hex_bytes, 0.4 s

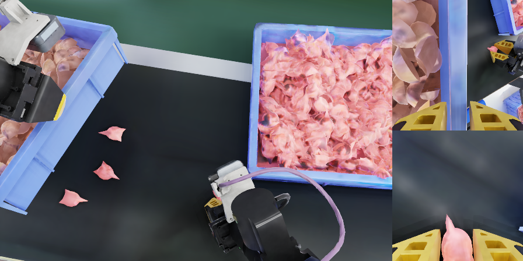R 48 788 198, -34 67 66, 89 0 46, 23. L -187 566 268, 49 87 9, 81 -41 -43, 14. Camera 800, 0 93 38, 100 0 0

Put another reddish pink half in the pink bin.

8FC83E52B7FA7DB7F9C97800800800800800800FFF
